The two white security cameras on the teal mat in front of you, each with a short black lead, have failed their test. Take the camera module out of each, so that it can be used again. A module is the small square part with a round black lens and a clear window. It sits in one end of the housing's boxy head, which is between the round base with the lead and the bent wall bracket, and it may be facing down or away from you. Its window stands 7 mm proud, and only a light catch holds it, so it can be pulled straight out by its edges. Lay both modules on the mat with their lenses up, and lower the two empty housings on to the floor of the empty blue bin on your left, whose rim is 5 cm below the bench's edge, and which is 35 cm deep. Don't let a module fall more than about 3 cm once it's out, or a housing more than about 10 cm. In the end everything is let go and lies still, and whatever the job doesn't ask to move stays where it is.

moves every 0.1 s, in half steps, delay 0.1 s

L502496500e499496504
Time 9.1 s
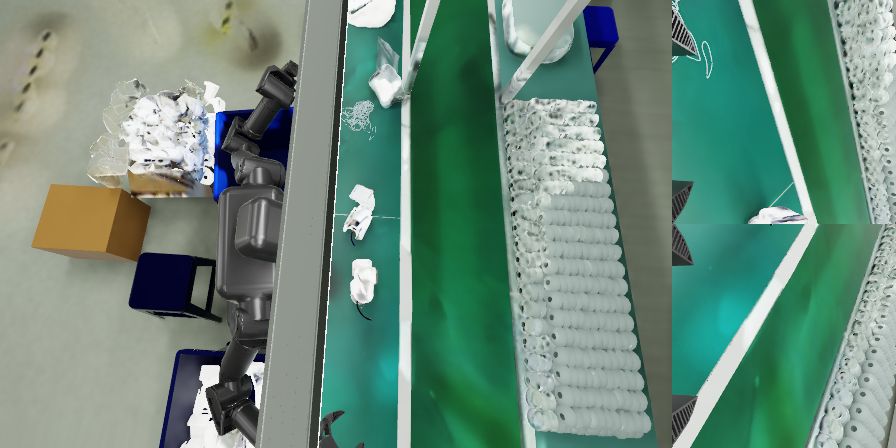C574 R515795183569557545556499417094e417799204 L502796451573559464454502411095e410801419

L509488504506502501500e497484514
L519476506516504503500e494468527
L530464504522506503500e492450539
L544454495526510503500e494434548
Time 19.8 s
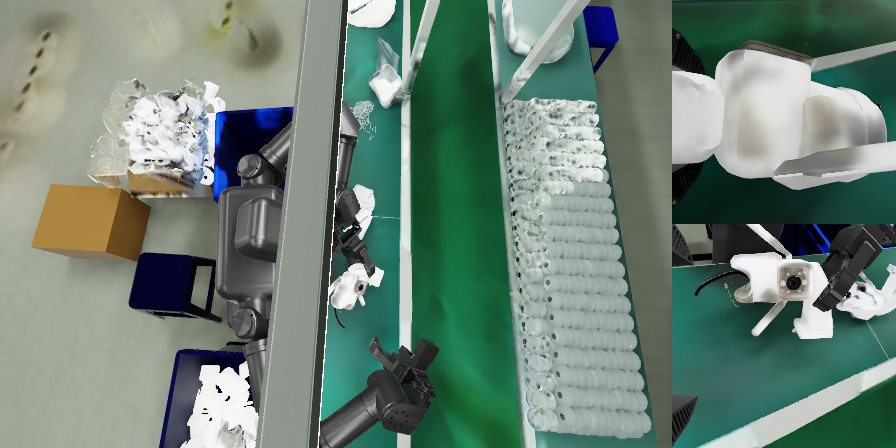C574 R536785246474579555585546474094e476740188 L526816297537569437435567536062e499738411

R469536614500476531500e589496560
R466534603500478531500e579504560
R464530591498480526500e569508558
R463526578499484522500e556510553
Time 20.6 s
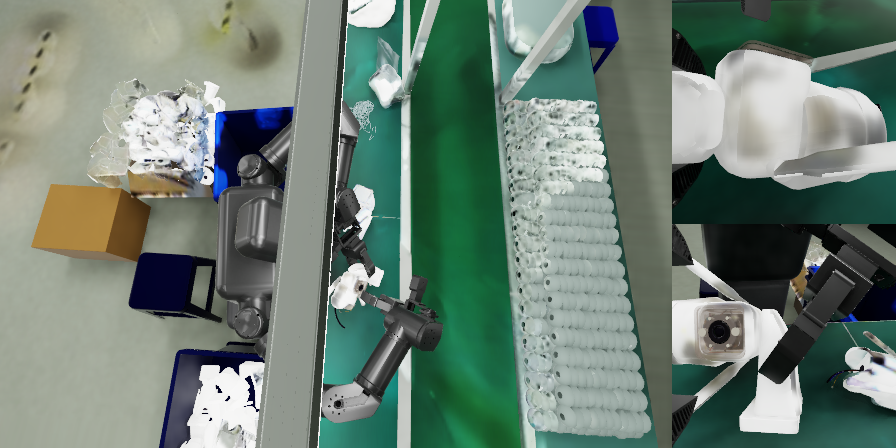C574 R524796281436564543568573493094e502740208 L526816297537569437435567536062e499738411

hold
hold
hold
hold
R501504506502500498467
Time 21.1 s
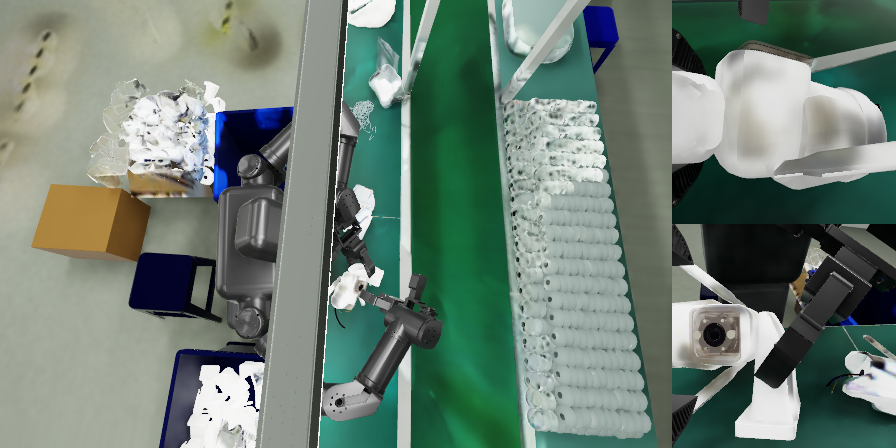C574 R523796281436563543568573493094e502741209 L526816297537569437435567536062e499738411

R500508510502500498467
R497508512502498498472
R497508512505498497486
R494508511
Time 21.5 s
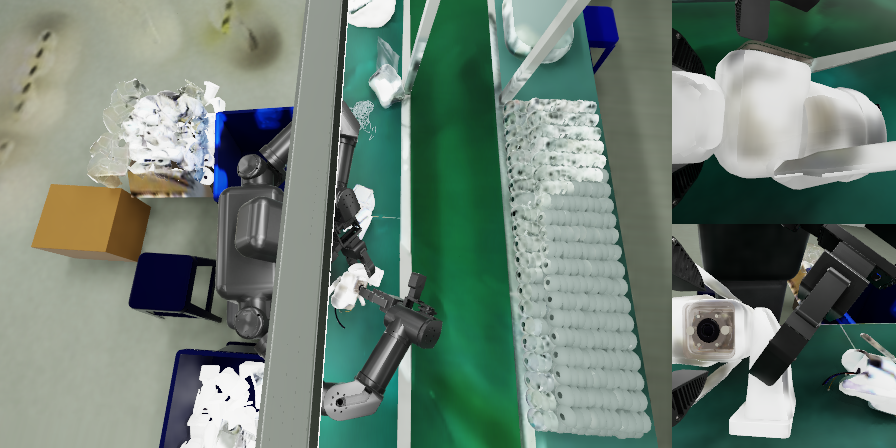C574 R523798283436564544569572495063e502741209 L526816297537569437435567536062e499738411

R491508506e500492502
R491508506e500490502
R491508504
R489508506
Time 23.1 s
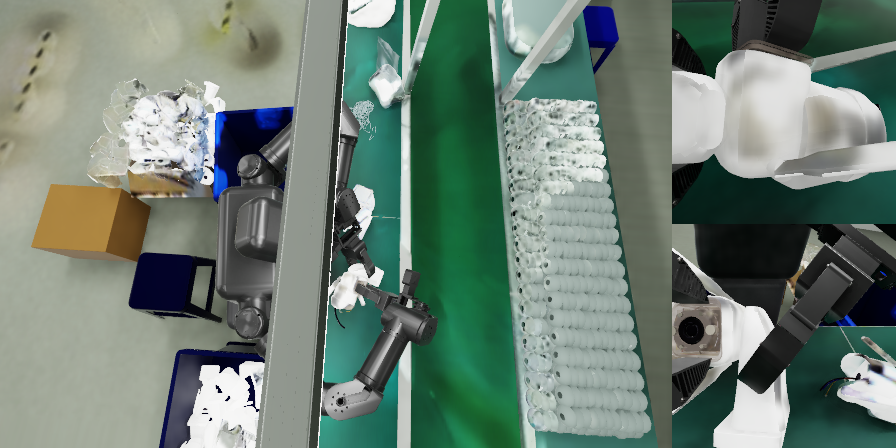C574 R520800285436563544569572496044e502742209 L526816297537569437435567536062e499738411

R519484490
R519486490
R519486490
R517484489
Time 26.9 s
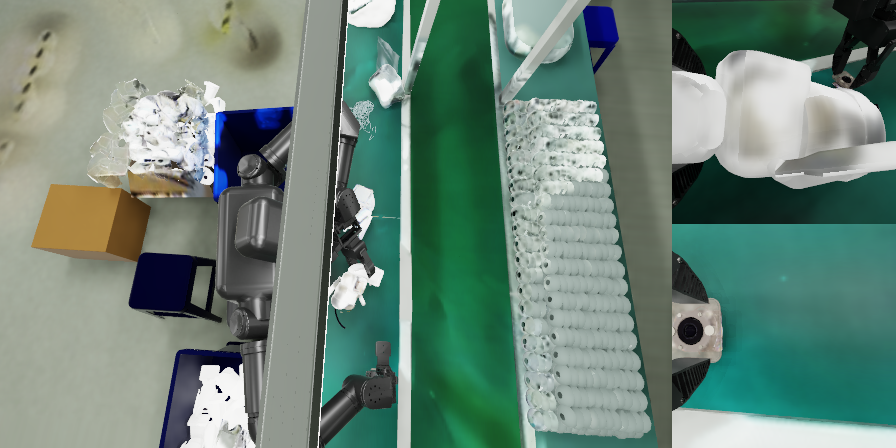C574 R537844210501600500600499497044e465747183 L526816297537569437435567536062e499738411

R500508498
R500504498500500500518
R500500500500500500518
R500500500500500500516
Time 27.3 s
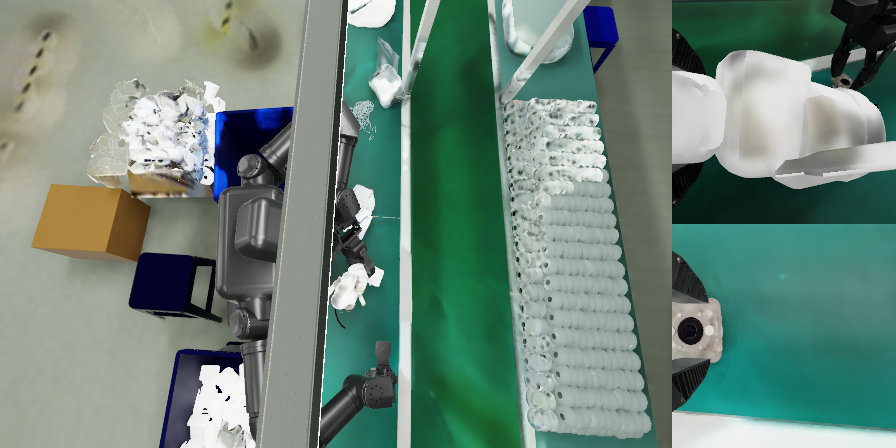C574 R538845210500600500600500497049e466746183 L526816297537569437435567536062e499738411

R500500500500500502508
hold
hold
hold
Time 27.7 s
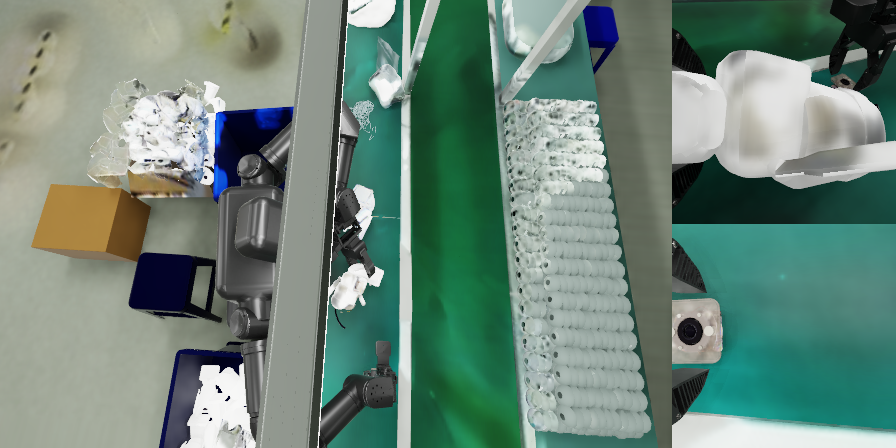C574 R538845210500600500600500497061e466746183 L526816297537569437435567536062e499738411

hold
R500490500
R500480500
R500474500
R500476500
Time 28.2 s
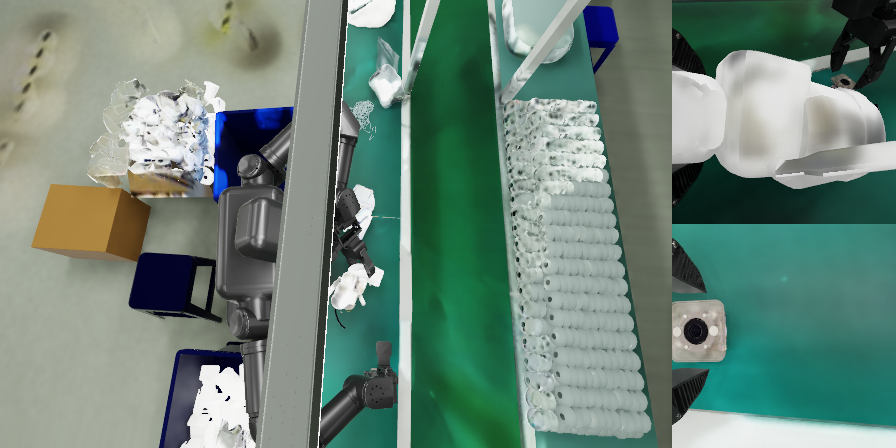C574 R538843210500600499600500497061e465746183 L526816297537569437435567536062e499738411

R500476500
R500476500
R500486502
R500496502
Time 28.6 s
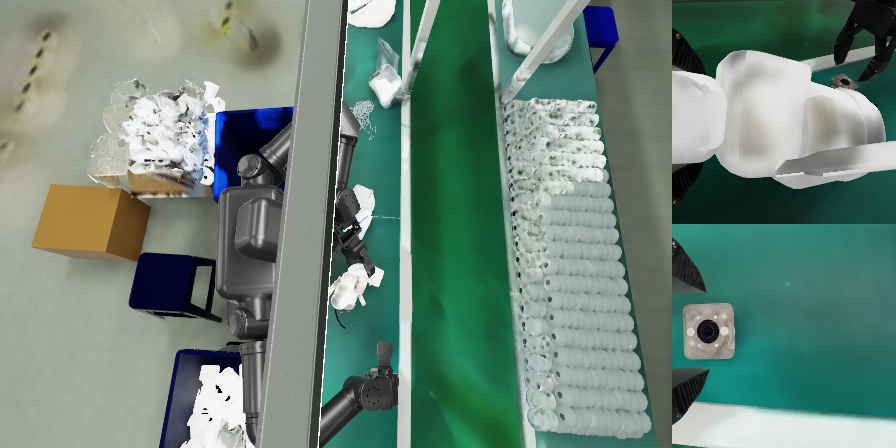C574 R538838210500600500600500497061e463747182 L526816297537569437435567536062e499738411

hold
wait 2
L500502502500500502490e497502503
L495504505497498505490e493508513
L490508510491496512490e487516524
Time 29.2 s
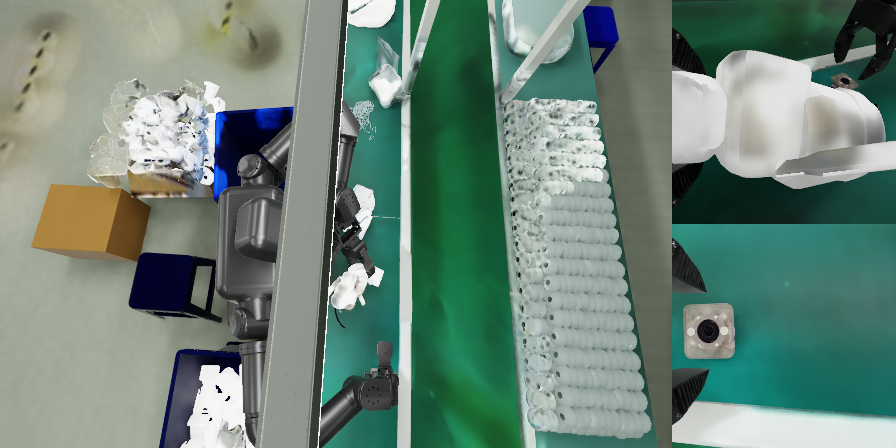C574 R538838210500600500600500497061e462747182 L526816297536569437435567536062e499738412

L481512514486494519490e478524536
L477514522482490525490e468532546
L474514525480488528490e458538554
L468510526475486531490e446544560
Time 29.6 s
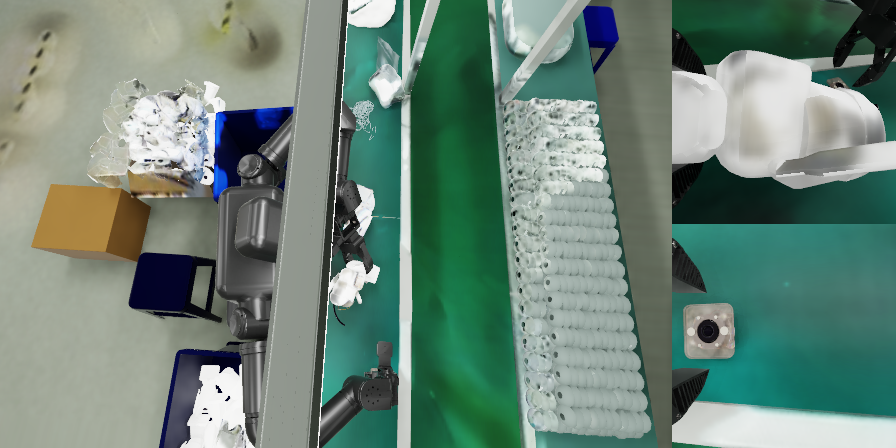C574 R538838210500600500600500497061e462747182 L523818300531566432425561525062e493743420

L465506529470484535490e435546564
L462500533464482535490e420546567
L465492540460478536490e407544564
L470482547457474538490e393542561
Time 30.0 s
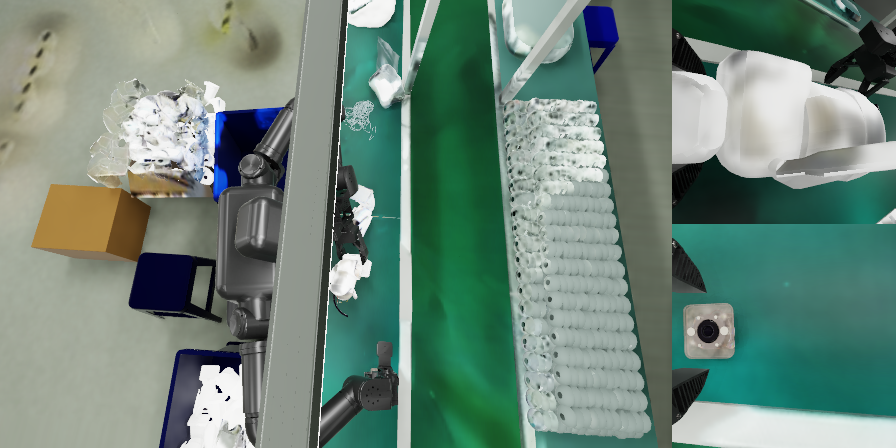C574 R538838210500600500600500497061e462747182 L517817307526555421411545503062e479752432

L478472555456470535490e380538552
L485466562453466531490e372530544
L490458576451462528490e362520534
L497454591452458524490e354508522
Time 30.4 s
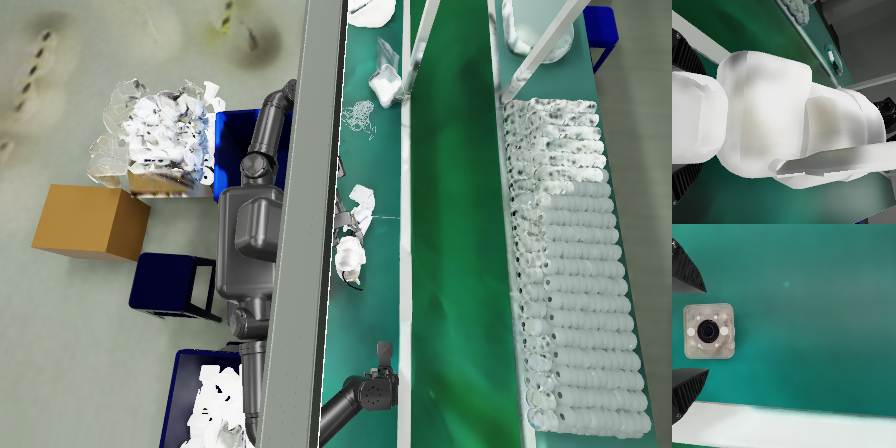C574 R538838210500600500600500497061e462747182 L514810319535533412406520471062e454758442

L503450609453452519490e351494507
L502450625456448515490e350482493
L501446639459446510490e353472479
L494442652463444502490e360460466
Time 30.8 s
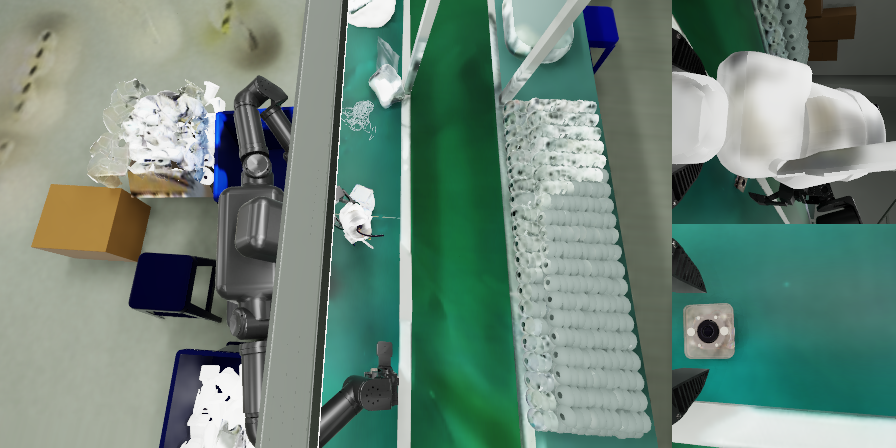C574 R538838210500600500600500497061e462747182 L515800343562511422422495437062e424756443

L481444664470442498490e371448454
L468444669477442495490e380438442
L456440668481442492490e394432432
L443436662488442489490e408430425
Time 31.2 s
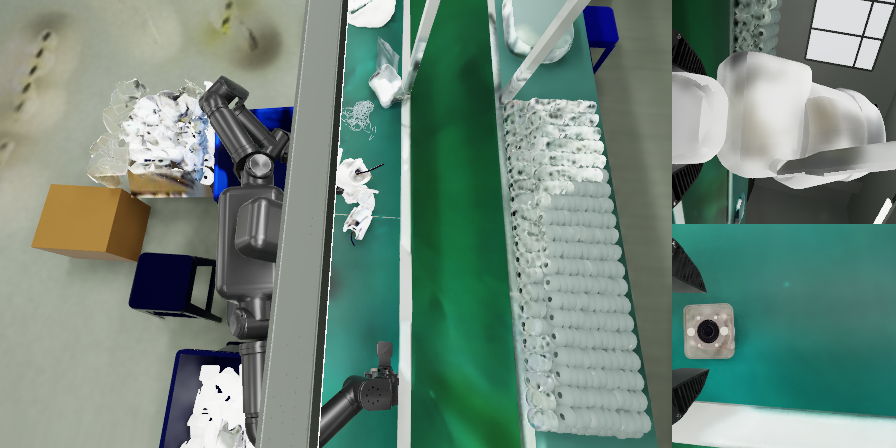C574 R538838210500600500600500497061e462747182 L511787378589495454454482413062e398746433

L431432651494444489490e421426420
L422426637499448487490e436426417
L416422617505452487490e450430418
L415422600509456486490e462436420
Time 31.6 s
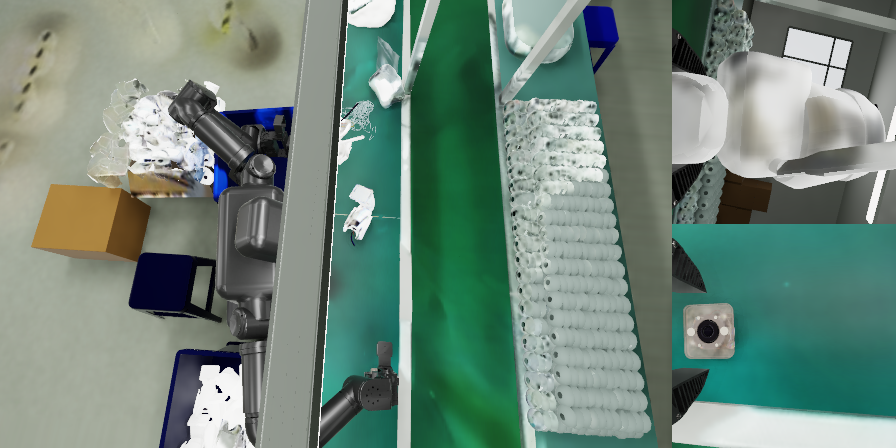C574 R538838210500600500600500497061e462747182 L497772408598485492489482402062e382732417

L419426581511462488490e473444427
L425430564511468488490e482450433
L435436545510474490490e488458442
L446448531510480492490e494466454
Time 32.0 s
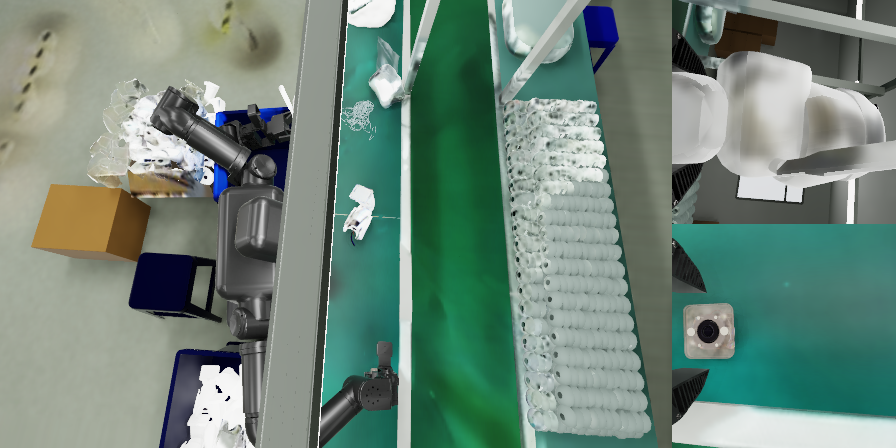C574 R538838210500600500600500497061e462747182 L481757424596475515513489401062e376721403

L461462520508484493490e497476465
L477478511505490497490e498486479
L491490504e500490490
L496496501
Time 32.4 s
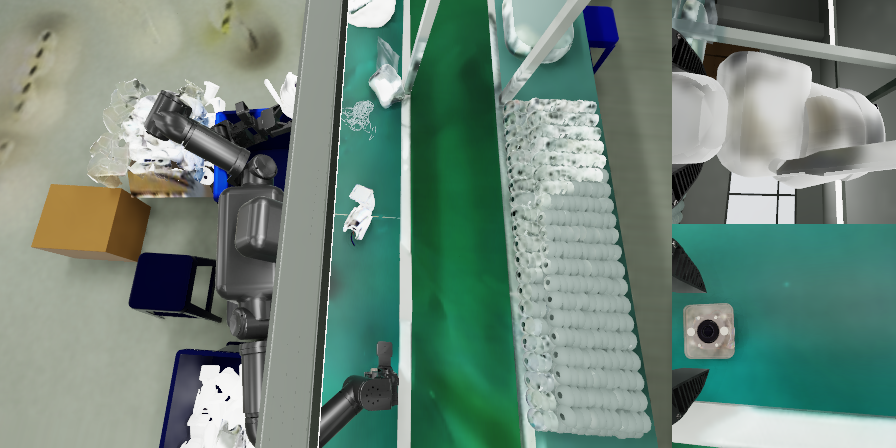C574 R538838210500600500600500497061e462747182 L474750428593471523522493403062e375717396

L498496500
L498496500
hold
hold
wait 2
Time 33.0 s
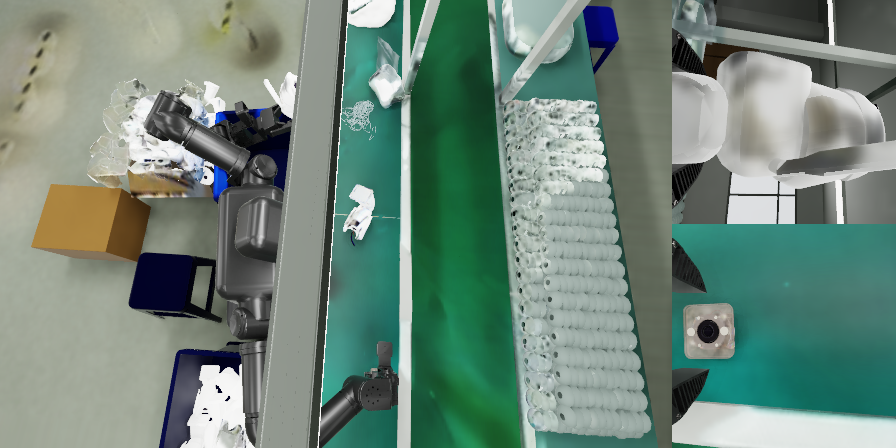C574 R538838210500600500600500497061e462747182 L474750428593471523522494403062e375717396

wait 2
L498510508500498502490e500504502
L490540527496494507490e491518502
L479586553493486515490e481540502
L467632577489478522490e473564502
L454674590485472530490e469584504
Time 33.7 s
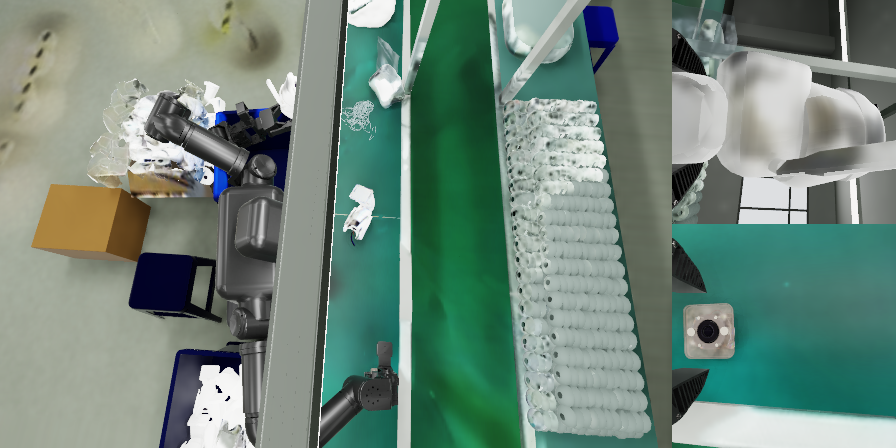C574 R538838210500600500600500497061e462747182 L471762435593479531530492405062e373723396

L443712596480468535490e471600504
L434746590476468538490e474616505
L428772577471468541490e483628504
L425792555468468544490e495634505
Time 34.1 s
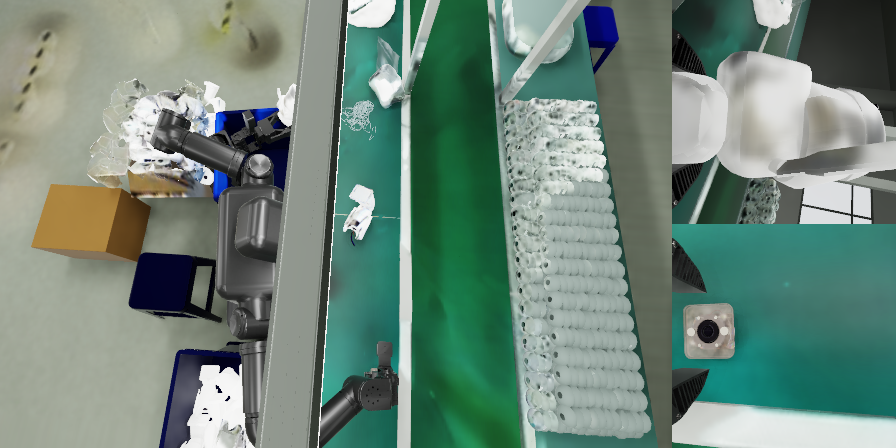C574 R538838210500600500600500497061e462747182 L458808454585510552553489416062e368742397

L426802529468472546490e509638506
L432800504465478548490e521638507
L439784481465482548490e533630507
L446758466470486547490e545622508
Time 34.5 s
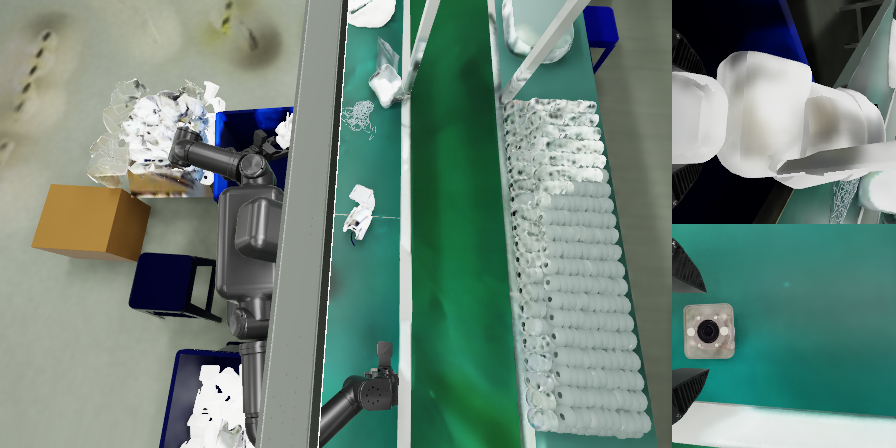C574 R538838210500600500600500497061e462747182 L442869458563551559572492431062e370769398

L456728458474492544490e551610509
L464694458477494540490e556596508
L471656461482496537490e554578507
L478616469485500530490e547560508
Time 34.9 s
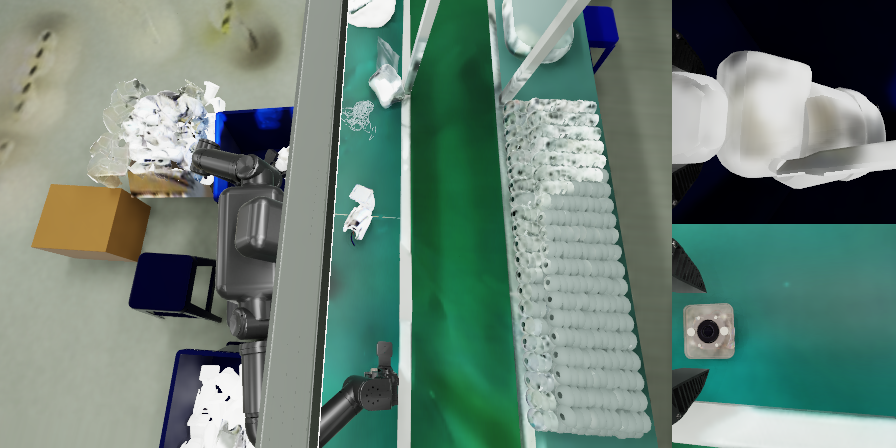C574 R538838210500600500600500497061e462747182 L431914449538577551577504436062e379789399

L486580481489500522490e536542506
L491546492495500513490e524526503
L500518500e512512503
L499504504
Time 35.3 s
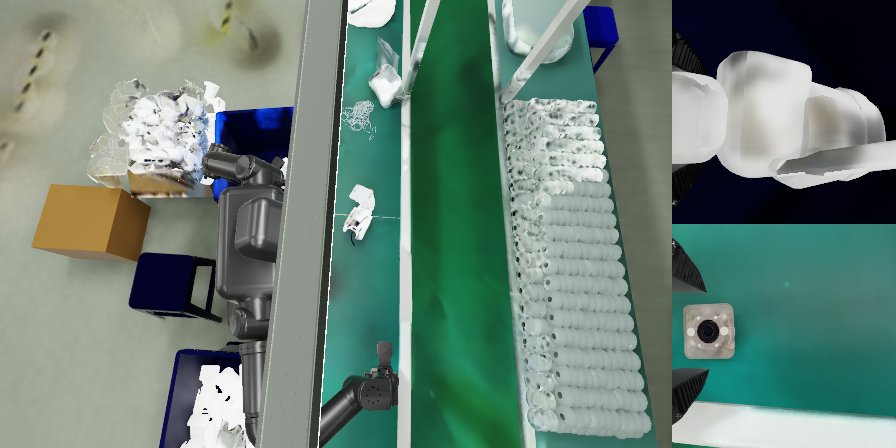C574 R538838210500600500600500497061e462747182 L428928445528585546576509436062e385797400

L499500504
L501500504
L501500504
L501500504
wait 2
L500508502
L500516502
L500518498
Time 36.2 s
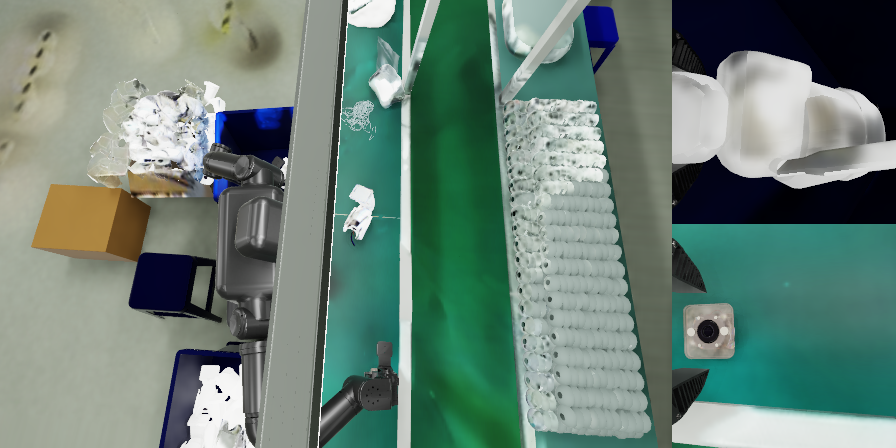C574 R538838210500600500600500497061e462747182 L428929446527585546576510436062e386798400

L500516498
L500512498
L502508498
L502504498500500500527
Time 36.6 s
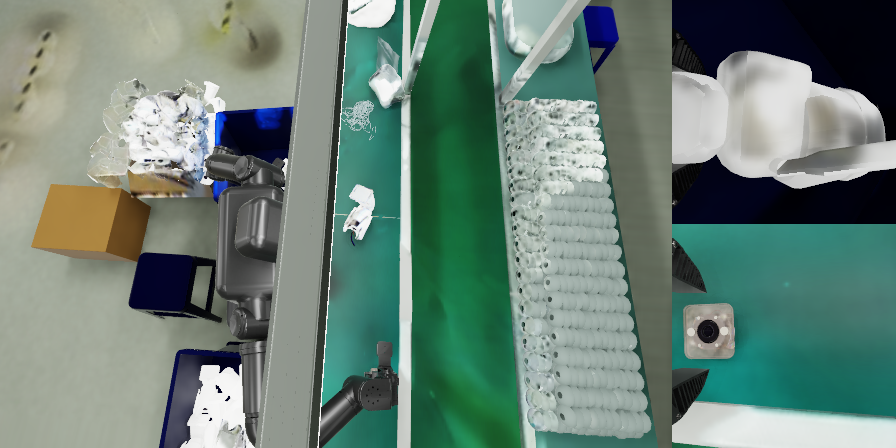C574 R538838210500600500600500497061e462747182 L428932446527585546576510436062e388801399

L500500498500500500527
L500500498500500500524
L500500500500500500512
L498500498
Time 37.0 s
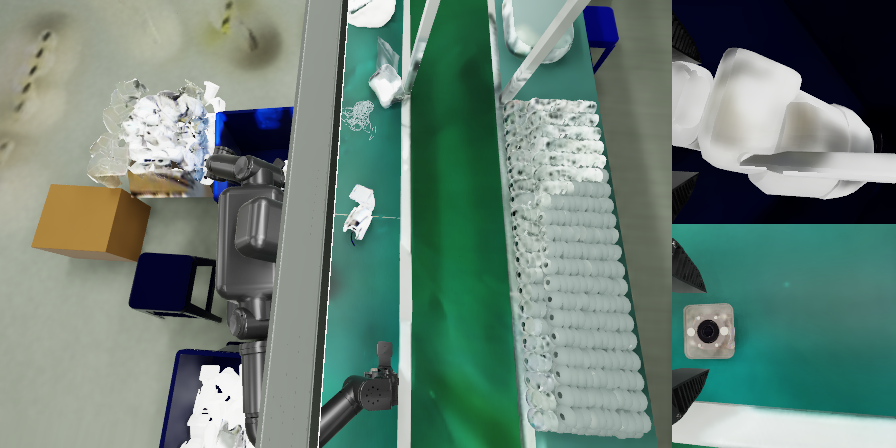C574 R538838210500600500600500497061e462747182 L428932446527585546576510436087e388801399

hold
hold
hold
L497492495
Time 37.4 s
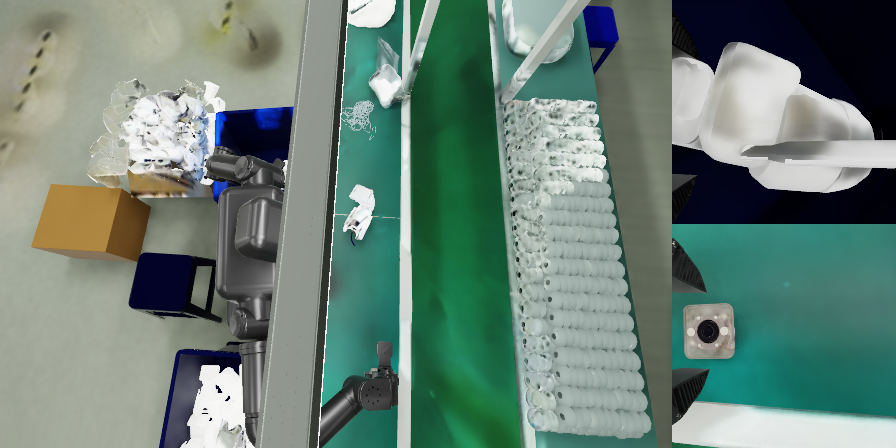C574 R538838210500600500600500497061e462747182 L428932446527585546576510436088e388801398

L495482493
L493478492
L493478492
L493478492
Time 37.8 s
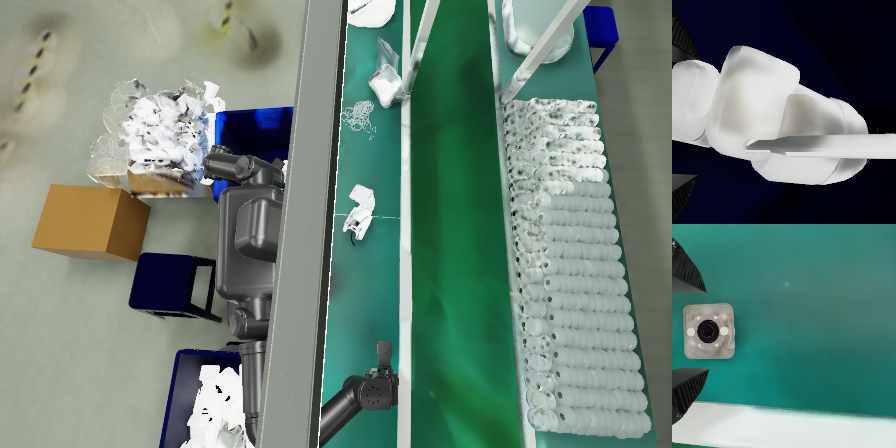C574 R538838210500600500600500497061e462747182 L428929444527585546576510436088e386798399

L491478492
L493478492
L491478492
L495486497
